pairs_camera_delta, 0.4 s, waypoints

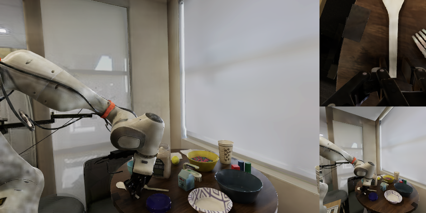R -98 354 653, -23 92 30, 67 -7 73, 29. Camera 413, -2 -100 -7

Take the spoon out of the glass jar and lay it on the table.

position x=+2 y=-40 z=-4 rotation rx=-0.3 ry=+0.0 rz=+0.4 grip=+8
